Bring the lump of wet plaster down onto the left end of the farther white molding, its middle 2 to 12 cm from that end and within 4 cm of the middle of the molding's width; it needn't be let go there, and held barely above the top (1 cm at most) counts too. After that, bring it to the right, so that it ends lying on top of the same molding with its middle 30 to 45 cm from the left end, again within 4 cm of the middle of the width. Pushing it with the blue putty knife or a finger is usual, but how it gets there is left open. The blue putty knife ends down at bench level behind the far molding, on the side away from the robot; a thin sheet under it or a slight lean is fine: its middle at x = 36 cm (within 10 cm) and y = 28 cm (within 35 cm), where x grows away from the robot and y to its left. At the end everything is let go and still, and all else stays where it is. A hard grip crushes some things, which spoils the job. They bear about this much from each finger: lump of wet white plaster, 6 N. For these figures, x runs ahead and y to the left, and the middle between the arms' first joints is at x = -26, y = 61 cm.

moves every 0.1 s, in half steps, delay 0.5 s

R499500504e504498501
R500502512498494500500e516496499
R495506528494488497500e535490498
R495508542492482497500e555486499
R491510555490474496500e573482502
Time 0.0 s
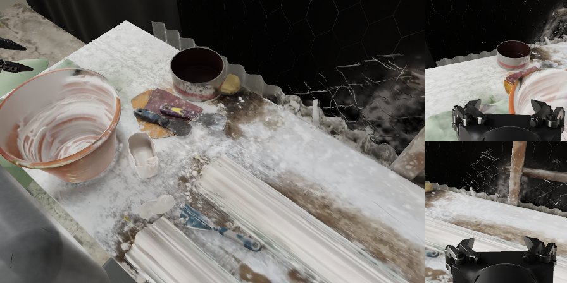C555 R569626262528557577595496468090e469595156 L388631402570561538549497413089e303596294

R486514569489468494500e588476507
R482520580487466494500e601472513
R473526589485460493500e614470521
R464528595483454493500e624468533
R454534602483452493500e630468546
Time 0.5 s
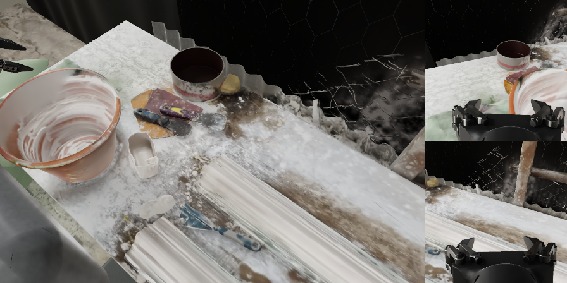C555 R568627268522559578597493477090e477593156 L388631402570561538549497413089e303596294

R443538606483448491500e634468561
R431546606483446493500e633468575
R421550604481444493500e633470591
R410556600481440491500e628474609
R398556596483438491500e619478624
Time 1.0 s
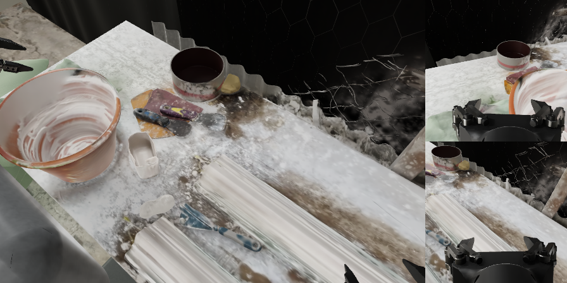C555 R563633288501568573598486511090e503586162 L388631402570561538549497413089e303596294

R390562587481438493500e609484636
R381564579483438493500e597490648
R376562570485436493500e581492654
R374558560485436491500e564496659
R372560549487440492500e549502663
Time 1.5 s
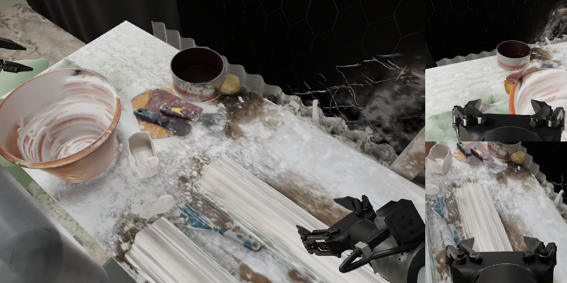C555 R545645312476579557581483557090e533580182 L388631402570561538549497413089e303596294

R370558539489440494500e532508660
R373556529489442494500e518512655
R379550522491446492500e505514649
R382546512491450492500e493516639
R391542508493454495500e484516627
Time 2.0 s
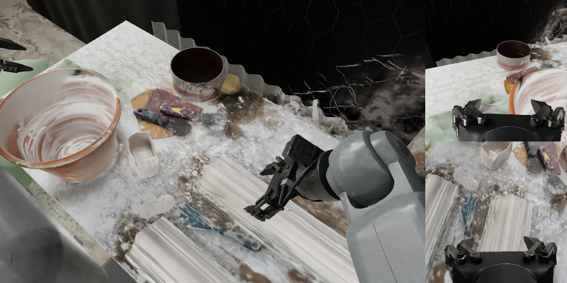C555 R517660329460588527539489592090e554577217 L388631402570561538549497413089e303596294

R402536504494458497500e479516614
R415530500494462497500e475514599
R427526498497468495500e474514583
R440520498498474498500e477512565
R454514494498482500500e482510546
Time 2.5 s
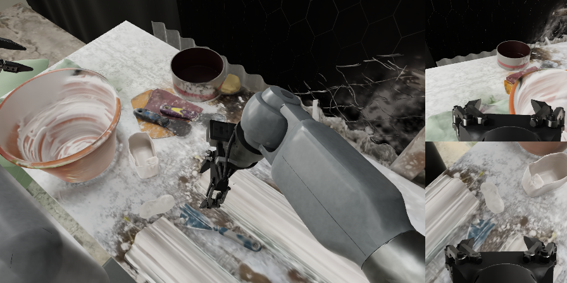C555 R488672335460591501493496600090e557580252 L388631402570561538549497413089e303596294

R474510498498490498500e489506529
R488504498e494502513
R496502499
hold
hold
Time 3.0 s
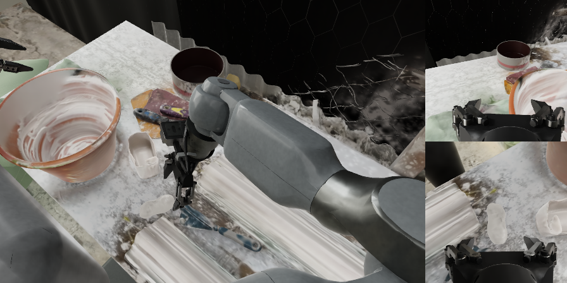C555 R471679335464592488466499594090e552583272 L388631402570561538549497413089e303596294

hold
R498504498500500500460
R496508497500500500460
R494508497500500500471
R493508495500500500490e499488508
R492508497e499484508
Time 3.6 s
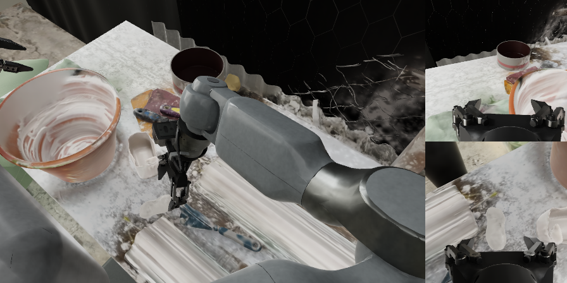C555 R468679335465593486463500593090e550583276 L388631402570561538549497413089e303596294

R496504497
R494502499
R492504497
R492506497
R492508497
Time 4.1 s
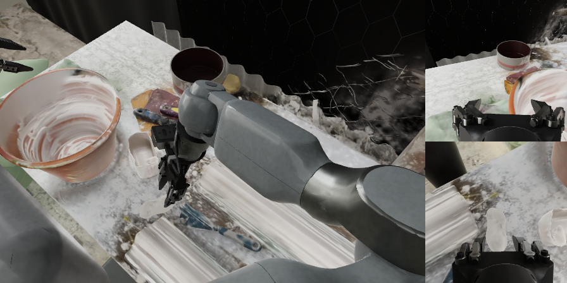C555 R468681334465593486464500593051e550583276 L388631402570561538549497413089e303596294

R492508497
R494506497e499490506
R494506497e499490506
R494504497
R492506497
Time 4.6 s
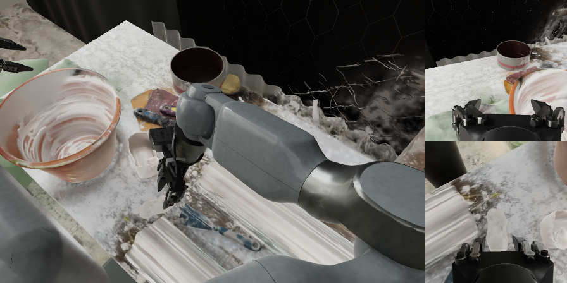C555 R467683333465593486463500593051e550583277 L388631402570561538549497413089e303596294

R492508497
R492508497
R494504497
R492506497
R492508497
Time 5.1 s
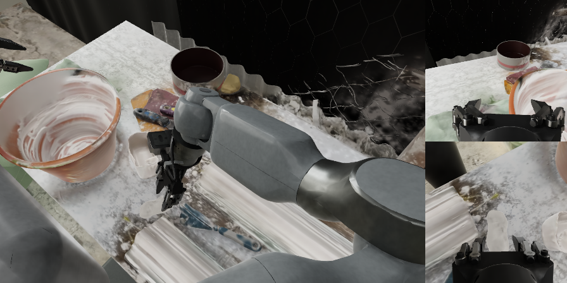C555 R466684333465593486463500593051e550582278 L388631402570561538549497413089e303596294

R493508495
R492506497
R492508497
R492506497
R494502497
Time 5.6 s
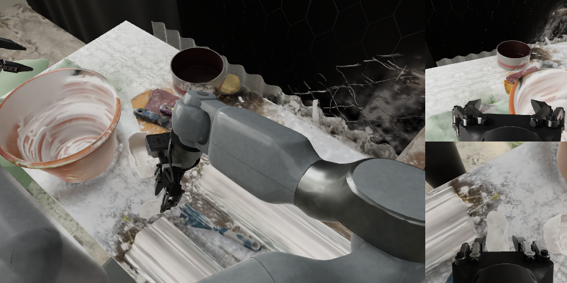C555 R465686332465593486463500593051e549583279 L388631402570561538549497413089e303596294

hold
hold
hold
R498500500500500502489
R500500500500500502489
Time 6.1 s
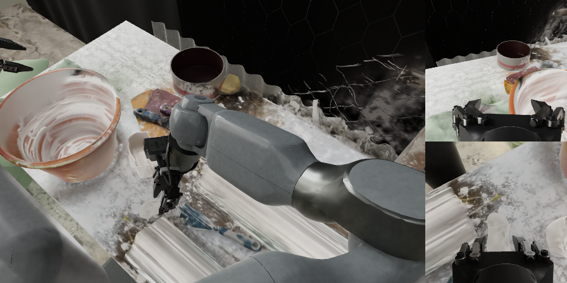C555 R463688332465593486463500593051e549584279 L388631402570561538549497413089e303596294

R500500500500500500492
hold
hold
hold
R502482500
R502464500
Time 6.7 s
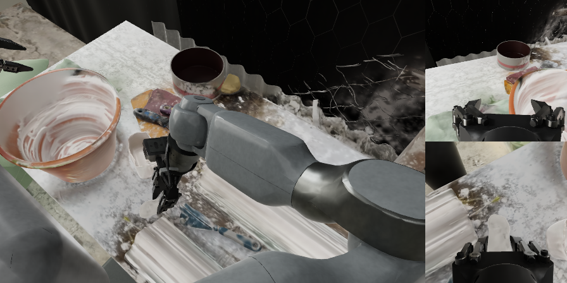C555 R463688331465593486463500593041e549584279 L388631402570561538549497413089e303596294

R504446503
R508440503
R521442508
R531446509
R521468508
R509488508e501482496
Re500488500
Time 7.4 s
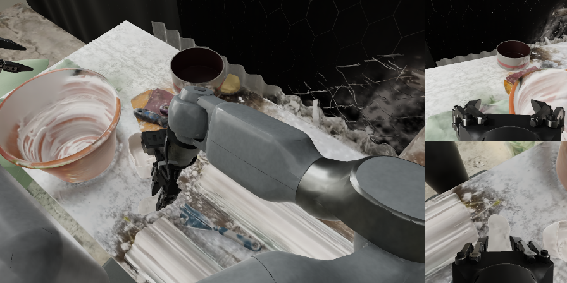C555 R463681331465592486463500593041e550581278 L388631402570561538549497413089e303596294

hold
hold
hold
R509498508500514502500e506494487
R538496529499548506500e518484452
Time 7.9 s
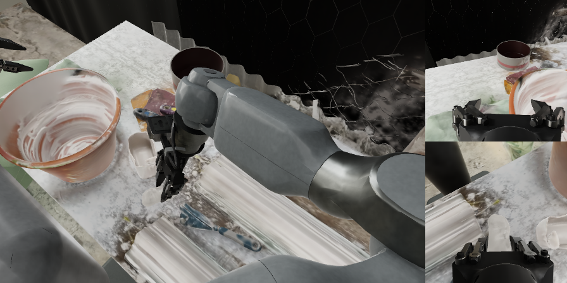C555 R467672333465593486463500593041e551575275 L388631402570561538549497413089e303596294

R595496553501586506500e530474410
R656500561502610502500e533468378
R696506541499612496500e524472370
R693508512495596493500e515480385
R635506494497564495500e507490420
R560502492498526498500e502496462
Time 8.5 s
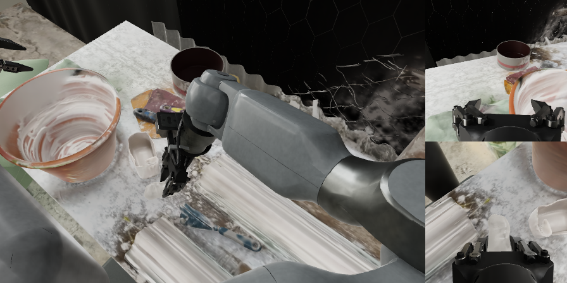C555 R471672337459591495486499599041e553573270 L388631402570561538549497413089e303596294

R513500494
hold
hold
hold
R502502500
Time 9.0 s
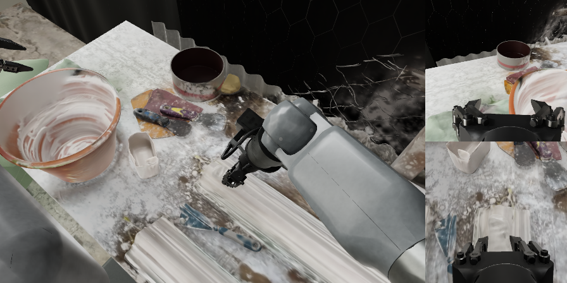C555 R509673345469592523559500581041e557568246 L388631402570561538549497413089e303596294

R500506498
R500510498
R500512498e496478511
R500514498e496472513
R504512499
R502510500
R502510500
R500510500e496478513
R500508500e496478513
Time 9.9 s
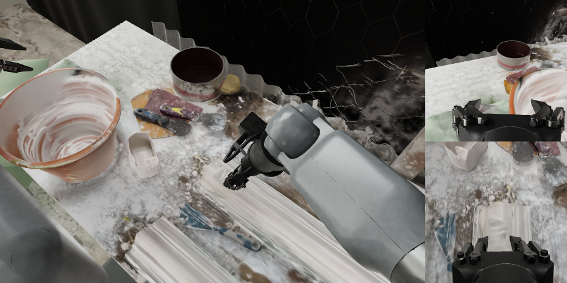C555 R509675344469592523560500580041e557567246 L388631402570561538549497413089e303596294

hold
hold
hold
hold
R519496497e500498486
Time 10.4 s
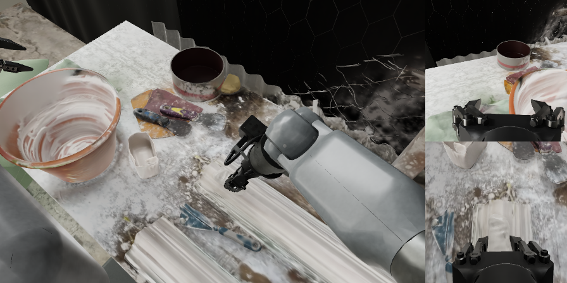C555 R509677344469592523560500580041e557564248 L388631402570561538549497413089e303596294

R568488483504502501500e502494454
R633480460508506499500e499490409
R681476423507508497500e493496373
R696478383503508496500e486506358
R684488351500508500500e476518356
R647502336496506501500e469528369
R606512352494506501500e469530397
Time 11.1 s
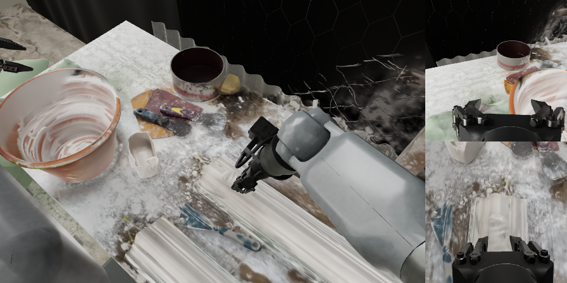C555 R517676342469592524558499581041e556562243 L388631402570561538549497413089e303596294

R559510403e478522435
R523504457e489512470
R504500490
hold
hold
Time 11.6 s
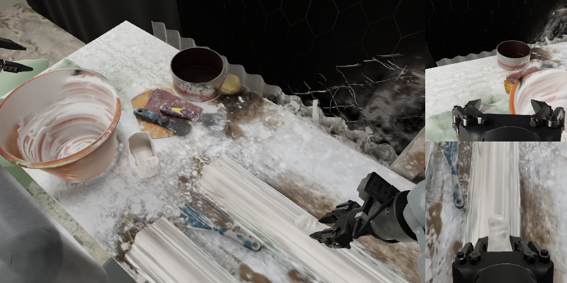C555 R556673312470592524558498581041e552564214 L388631402570561538549497413089e303596294

hold
R498504498
R500508498
R500512498
R500512498
R500512500
R500510502
R500510500
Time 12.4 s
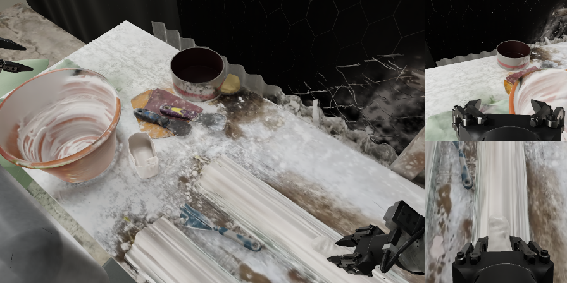C555 R563674300470593523560499580041e550566206 L388631402570561538549497413089e303596294

R502510500
R502508500
hold
hold
hold
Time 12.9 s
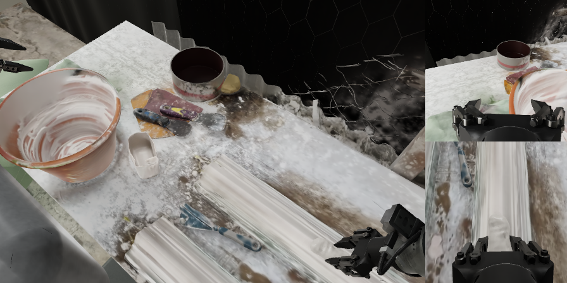C555 R563677300470593523560499580041e550567207 L388631402570561538549497413089e303596294

R500500500500498500515
R500500500500498500515
R500500500498500500511
hold
hold
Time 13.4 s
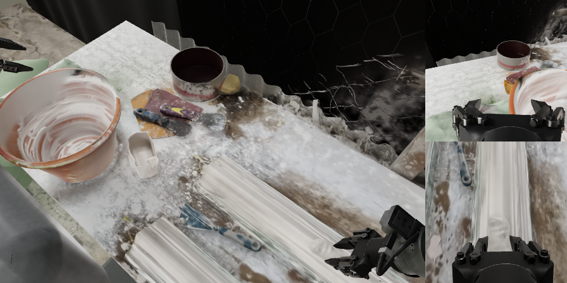C555 R563678300470593523560499580041e550566207 L388631402570561538549497413089e303596294

hold
hold
R500482500
R500464500
R499438506
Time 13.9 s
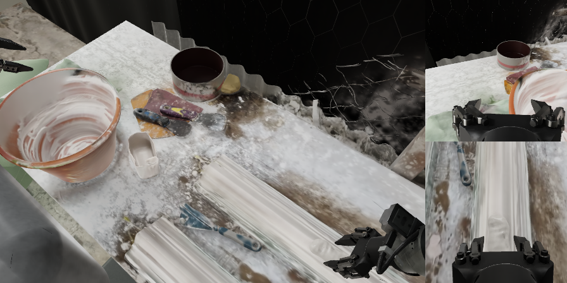C555 R563678300470593523560499580055e550566207 L388631402570561538549497413089e303596294

R495422507
R479418515
R469424517
R478456512
R495482507
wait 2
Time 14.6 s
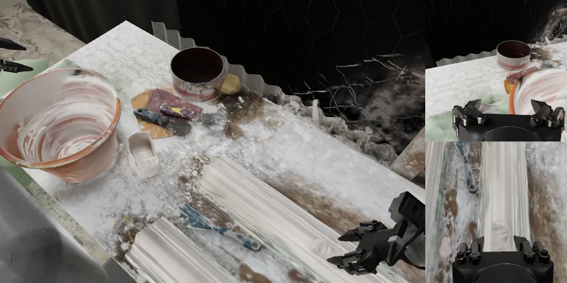C555 R561666300470593521560501580055e549566204 L388631402570561538549497413089e303596294

hold
hold
R484510511500498500500e503496507
R437536538500492498500e513488531
R374568560498482498500e524478561
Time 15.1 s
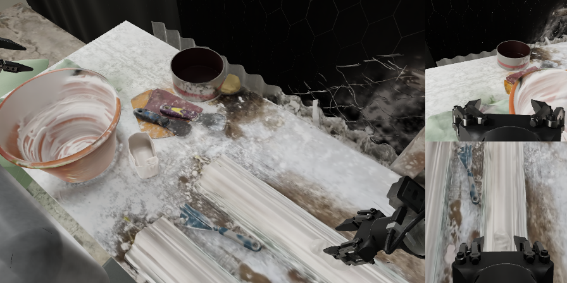C555 R558658302470593522560500580055e548566202 L388631402570561538549497413089e303596294

R316590556498474500500e532478585
R289596533496472501500e531488594
R301580503495474505500e526498588
R360550490497480508500e516502562
R437522489497490504500e507502530
R484508497
hold
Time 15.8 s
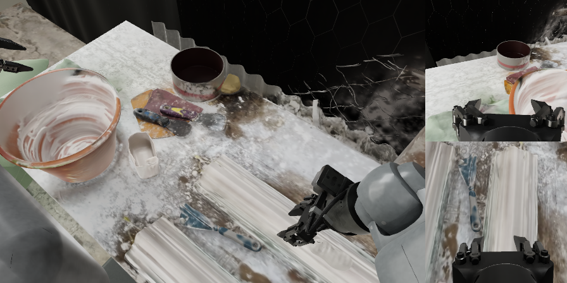C555 R533672314470593521552497585055e551563212 L388631402570561538549497413089e303596294

hold
hold
hold
R498504502500500500489
R498508502500500500489
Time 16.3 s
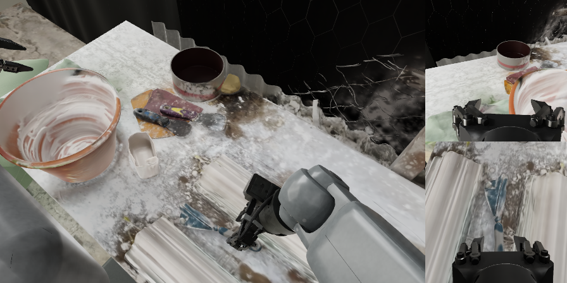C555 R510680313466593516542500591055e555563223 L388631402570561538549497413089e303596294

R498510502500500500492
R498510502
R498510502
R498510502
R498510502
R498508502
